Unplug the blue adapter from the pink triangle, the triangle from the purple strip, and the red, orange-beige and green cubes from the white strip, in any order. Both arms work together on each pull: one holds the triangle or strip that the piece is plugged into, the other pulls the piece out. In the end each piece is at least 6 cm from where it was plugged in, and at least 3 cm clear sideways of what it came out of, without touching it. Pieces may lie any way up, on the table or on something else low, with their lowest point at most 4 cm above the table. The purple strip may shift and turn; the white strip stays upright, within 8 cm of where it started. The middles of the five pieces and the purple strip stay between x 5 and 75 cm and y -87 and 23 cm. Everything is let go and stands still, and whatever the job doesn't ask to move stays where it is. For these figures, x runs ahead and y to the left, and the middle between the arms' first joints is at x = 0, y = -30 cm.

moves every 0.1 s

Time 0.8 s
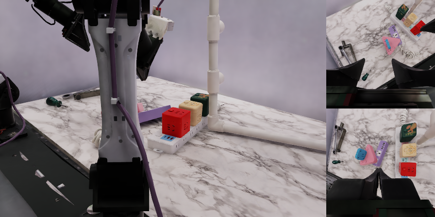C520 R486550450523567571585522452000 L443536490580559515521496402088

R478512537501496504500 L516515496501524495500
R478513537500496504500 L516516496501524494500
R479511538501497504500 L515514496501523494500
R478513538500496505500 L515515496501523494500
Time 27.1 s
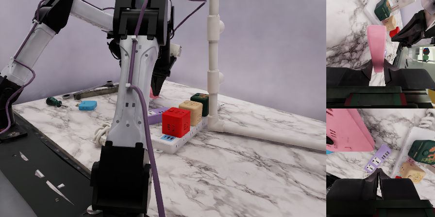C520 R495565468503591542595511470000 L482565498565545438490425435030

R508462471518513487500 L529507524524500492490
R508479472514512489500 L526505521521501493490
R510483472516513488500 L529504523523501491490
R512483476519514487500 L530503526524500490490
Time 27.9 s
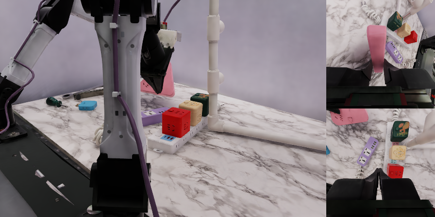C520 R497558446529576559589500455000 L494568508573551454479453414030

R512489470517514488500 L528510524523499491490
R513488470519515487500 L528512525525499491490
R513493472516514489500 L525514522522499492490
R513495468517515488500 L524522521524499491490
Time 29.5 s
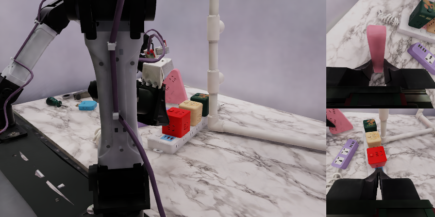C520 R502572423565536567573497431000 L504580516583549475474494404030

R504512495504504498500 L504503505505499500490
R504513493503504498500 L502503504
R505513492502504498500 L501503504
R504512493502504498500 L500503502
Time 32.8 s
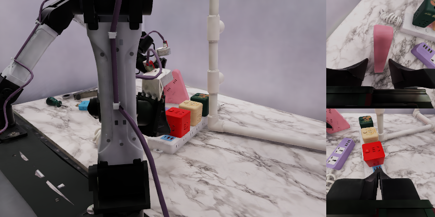C520 R503577421568532566570497429000 L506581517583550477475498403068

L499499499499501500512
L500497499500501500508
L500497499500501500505
L500497499
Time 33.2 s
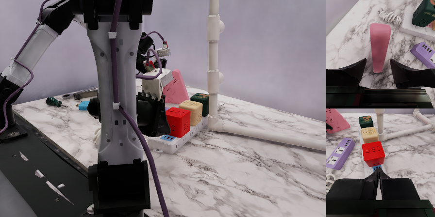C520 R503577421568532566570497429000 L505582516583550476474496403078

L500497501
L501497501
L489486504
L477477508501501498500
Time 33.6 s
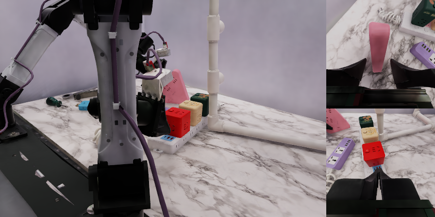C520 R503577422568532566570497429000 L505582516582551475474495404078

L463464503501502497500
L452450500502503496500
L460451482502504494500
L475458466502506493500
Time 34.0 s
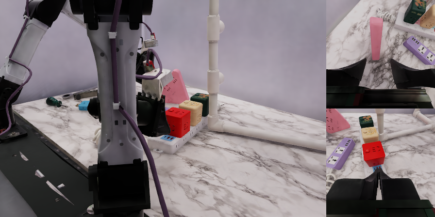C520 R503577422568532566570497429000 L493572516583549474473495404078

L486475452501507494500
L495489462501505496500
L500491463501504496500
L503488464502503494500
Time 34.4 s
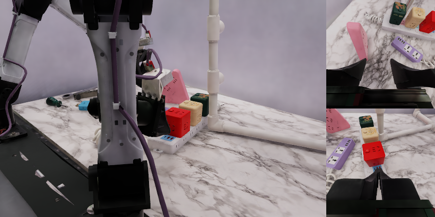C520 R503577422568532566570497429000 L490571503582548468467493406078

L502486458502503493500
L503483469503502493500
L506483470503501493500
L507485470503500493500
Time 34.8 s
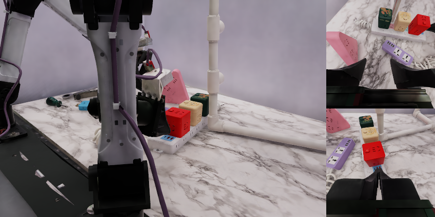C520 R503577422568532566570497429000 L491569491582544463462494408078

L504490462502500494500
L504491472503499495500
L507489472503499494500
L507489474504498494500
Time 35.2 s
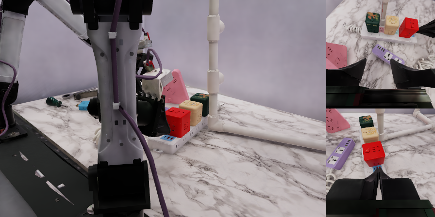C520 R503577422568532566570497429000 L491569478581542459458493410078

L506491467503498494500
L505490475503498495500
L507489473503498494500
L507489474503497494500
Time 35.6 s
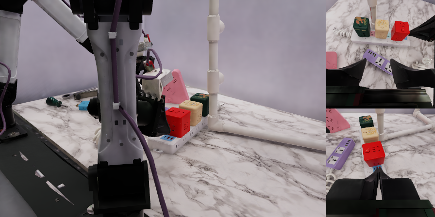C520 R503577422568532566570497429000 L492569467580540456454493411078

L506492467503497494500
L506491475503497494500
L508491474503497493500
L509490475502497492500
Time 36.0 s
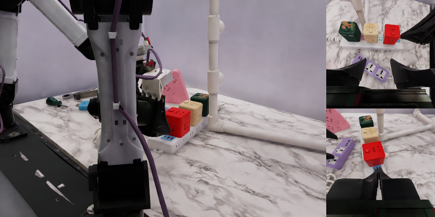C520 R503577422568532566570497429000 L493570455579539453451494413078

L509492468502497492500
L507491475502497493500
L509491478502497493500
L510493485502495493500
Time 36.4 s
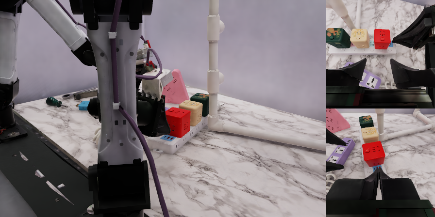C520 R503577422568532566570497429000 L494570444578537450448495415078

L510495486502495493500
L508499484501496494500
L506501488501496496500
L507506496501495497500
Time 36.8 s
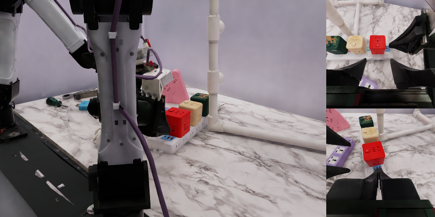C520 R503577422568532566570497429000 L496569438579533449446498416078

L507510501501495498500
L507512503501496498500
L507511503501496497500
L508508502501496497500
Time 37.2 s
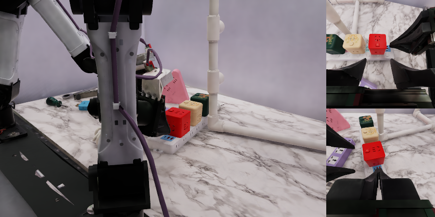C520 R503577422568532566570497429000 L497573438579534449447497415078

L508506500501497496500
L507505500501497496500
L506502502501496496500
L505500504501496497500
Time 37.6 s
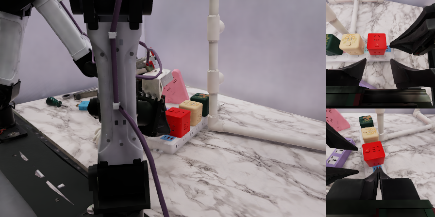C520 R503577422568532566570497429000 L498574437579533448446497416078

L505498504501496497500
L504499504501496497500
L504499504501496497500
L504499504501496497500
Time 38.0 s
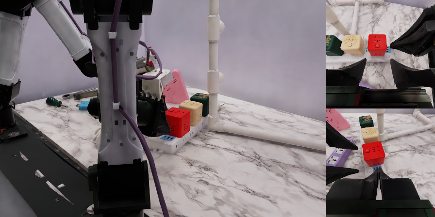C520 R503577422568532566570497429000 L499574437580532449446498416078

L503501504501496498500
L500502503501497500500
L499503502
L499502501
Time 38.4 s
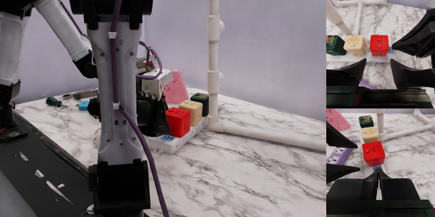C520 R503577422568532566570497429000 L500574438582531452449500414078

hold
hold
L498501499
L499501499
L499501499
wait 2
R499501500 L508503493
R499502501 L517506487500499500500
R499503501500501500500 L524508484
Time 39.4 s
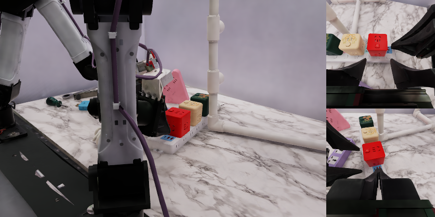C520 R503577422568532566570497429000 L500577435580534451449498414078

R500504500 L530504485500497498500
R500505500 L531496491500497496500
R500505500 L530492495500497495500
R500504501501502499500 L525490495500498495500
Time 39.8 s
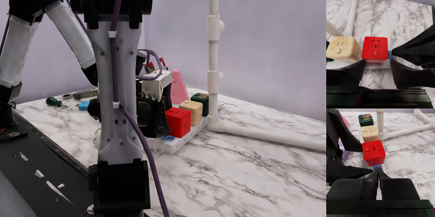C520 R503578422568533565570497429000 L506581431580535452450498414078

R500504501 L521491496500498495500
R500504500 L517491498500499495500
R501503500501503499500 L515491499500499495500
R501502499501503499500 L514490500500499495460
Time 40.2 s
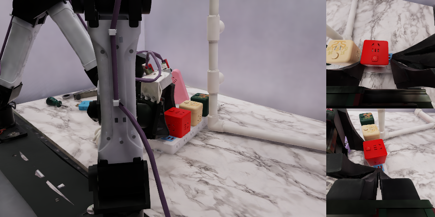C520 R502580422568533566570497429000 L509581430581535453450498413072

R502502499501503499500 L512490501500499495460
R502501499501503499500 L511489499499500496460
R502500499501503499500 L510489499499500496460
R502500499501503499500 L510489498499501496460
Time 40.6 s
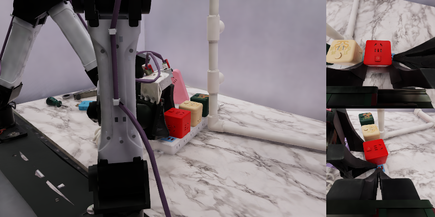C520 R502580422569533565570497428000 L510581430581535454451498413060

L509489499499500496460
R498500502 L504489501499500496490
R495500504 L499490504500500496490
R490501507 L494490507500500496490
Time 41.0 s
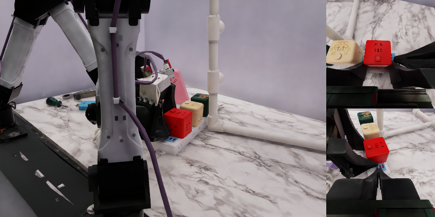C520 R501581421570532564569496427000 L510581430581535453451498413060

R487501511 L489490509500500496490
R487502512 L485490509500501496490
R488504511 L482490510500501497490
R492509506499501500500 L484490510
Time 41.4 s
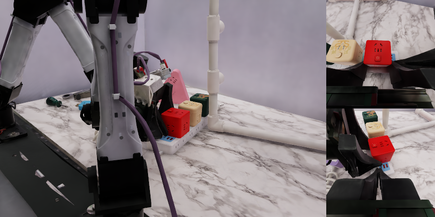C520 R497582425570531565569497427000 L508581431582533453451499413060

R494513502496500500500 L486490509
R496523493489498500500 L489490508
R496532485483495500500 L489490507
R496543477476492500500 L492481507500501495490
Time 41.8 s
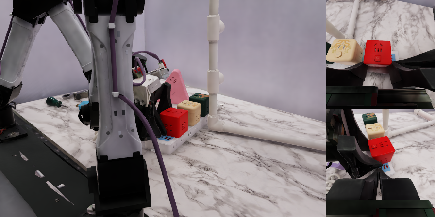C520 R497582426571529564567499426000 L508581431582533453451498413060

R496553469470490500500 L495472507500501492490
R497551469471491500500 L495472507500501492490
R497551469471491500500 L498462506500502489490
R497550470471491500500 L500454506500502487490
R497551469471491500500 L501452506501502486490
R497551469471491500500 L502446505502502484490
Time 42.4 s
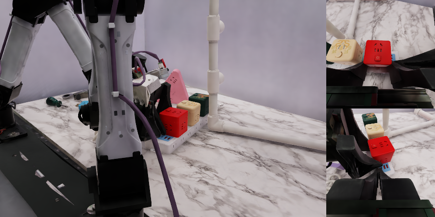C520 R496582426571529564567499426000 L507581431582533453451498413060

R496550469471491500500 L503442505504503481490
R497551469471491500500 L504438505505503479490
R497551469471491500500 L505438504504503479490
R498551468470491499500 L506436504500502480490
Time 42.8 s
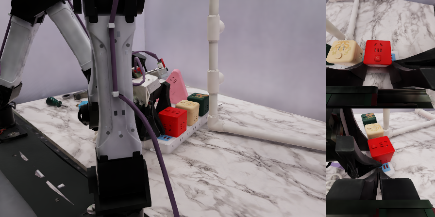C520 R496582426571529564567500426000 L507581432582534453450500413060

R497551468470491499500 L507433503496501481490
R497551468470491499500 L508430503494501481490
R498551468470491499500 L508427503497502479490
R498551468470491499500 L508428503499502478490
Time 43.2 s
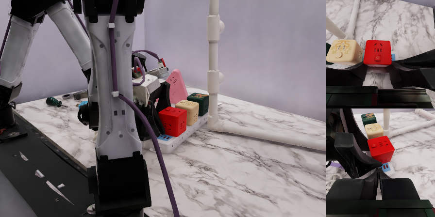C520 R496582426571529564567500426000 L507581432582534453451497413060

R498551468470491499500 L509428502500503477490
R498551468470491499500 L509428502500503477490
R498551468470491499500 L509428502500503477490
R498551468470491499500 L509428502500503477490
R498551468470491499500 L509428502500503477490
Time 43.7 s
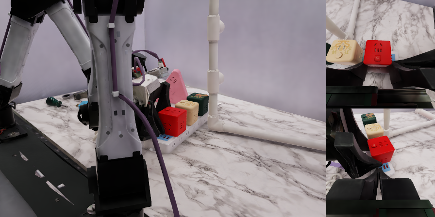C520 R496582426571529564567500426000 L506581432582534453451497413060

R498551467470491499500 L509429502500503477490
R499551467470491499500 L511427501503504474490
R500551466470491499500 L509444500504502479490
R500551466470491499500 L504491500504500494490
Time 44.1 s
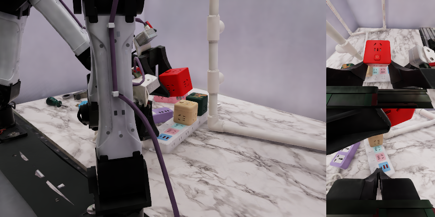C520 R495582427571529565567500426000 L509551432586506449448514415060

R500551466470491499500 L501532501503498508490
R499551467470491499500 L500548503502497514490
R499551467470491499500 L501549504502496514490
R500551466470491499500 L501549504501496514490
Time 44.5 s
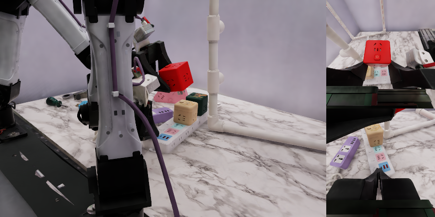C520 R495582427571529565567500426000 L509550432585505448448516416060

R500551466470491499500 L501547504501496514490
R499551466470491499500 L500542503501496513490
R499551466470491499500 L498529502501497510490
R500551466470491499500 L497515501500498506490
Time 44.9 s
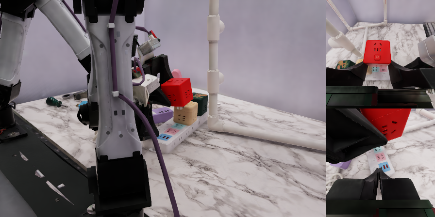C520 R495582427571529565567500426000 L510561433586514451449511414060

R500551467470491499500 L498505501
R500551466470491499500 L498502500
R499551466470491499500 L498500499
R499551467470491499500 L498500498
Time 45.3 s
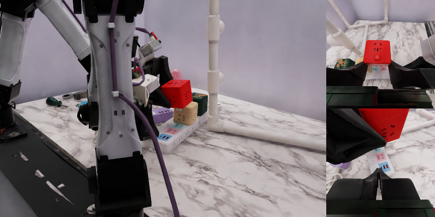C520 R495582427571529565567500426000 L510561434586516452450511414060

R500551466470491499500 L498500498
R499551467470491499500 L499500499
R500551466470491499500 L499498499
R500551467470491499500 L500497499
R499551467470491499500 L500497499
R499551466470491499500 L500497499
R499551466470491499500 L500497499
R500551467470491499500 L500497499
R500551467470491499500 L500498499
R499551467470491499500 L500497499
R499551467470491499500 L500498499
R500551466470491499500 L500498499
R500539474477493499500 L487493505504501505490
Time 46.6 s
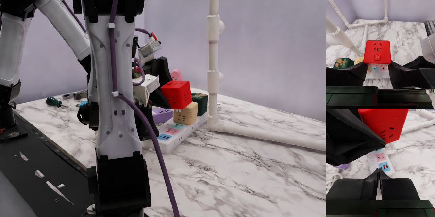C520 R495582427571529565567500426000 L509562433586517452450510414060

R501527482483495499500 L475489510508502511490
R501517489489497499500 L461489513512503516490
R501506496495498499500 L453491514514503518490
R501505497496498499500 L460502514513502516490
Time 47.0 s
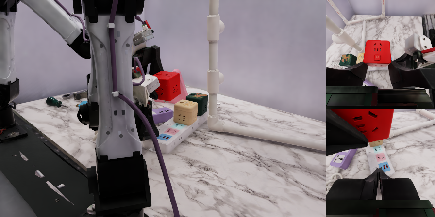C520 R495582427571529565567500426000 L500555435583528452447512416060

R501493497495498500500 L457516513513502520490
R501479497495498500500 L454524514514502524490
R501477497495498500500 L460521513512502521490
R500474500497498500500 L458513516514501520490
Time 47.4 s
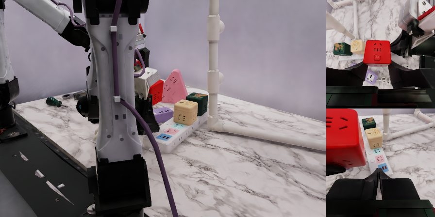C520 R496576426570529565568500426000 L488561437574548453442510419060

R500481500496498500500 L457507517515501519490
R500491498494498499500 L464503516513501516490
R505491503495498500500 L460502516514502516490
R509489510497498500500 L457504516515502518490
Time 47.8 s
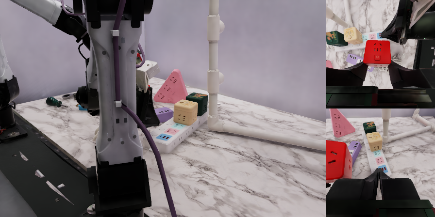C520 R496573426571530564567499426000 L478562439565563457439510421060

R509489511497498500500 L461505515513502517490
R513492516498497500500 L457505515514502518490
R514497520497496500500 L454505515515502519490
R513499519497495500500 L459503513513502517490
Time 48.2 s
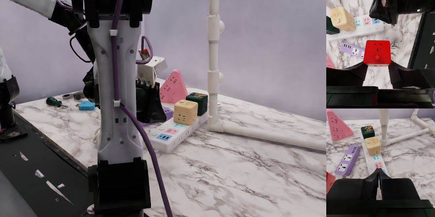C520 R501572429572531562566498425000 L467565443554576465437509422060

R514501523498495500500 L456503513514503518490
R512501525499494501500 L453504513515504519490
R510499523500494501500 L458503511513504517490
R510499523501495501500 L454505512514503519490
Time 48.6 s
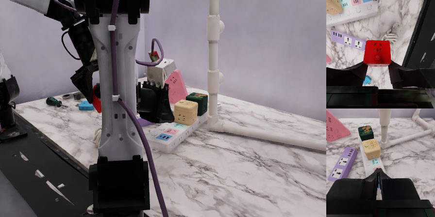C520 R506574433572532562566496425000 L456567446542587473435507424060

R510500523501494500500 L451506513515503521490
R508499521501495500500 L458504511513503518490
R506503518501495500500 L455508512514504520490
R503504516501495500500 L453511514515503521490
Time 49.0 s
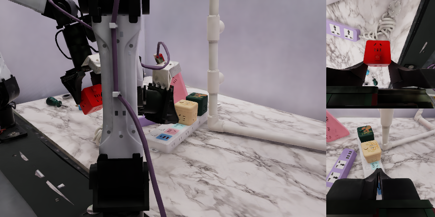C520 R509576437571533562567496426000 L447569448529594481433506426060

R502502514502495500500 L458511513513503519490
R502502512501496500500 L462519511512503519490
R501500511502496500500 L467525510510503518490
R500500509502496500500 L471529509510503518490
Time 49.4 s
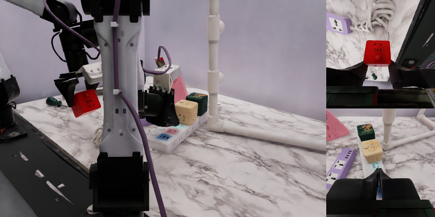C520 R509579438571532563567496426000 L441573449519598489431505428060

R500501508501496501500 L475528508509502517490
R500500507501497501500 L481524507507502514490
R500499506500497500500 L485519506506501511490
R500499505 L487516506505501509490
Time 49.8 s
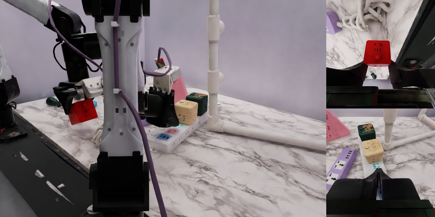C520 R509579438570532564568497427000 L439579450512599493430503429060

R500499505 L487516505505501509490
R500498505 L486516505505501510490
R500498505 L485515505505501510490
R500499504 L485515505505501510490
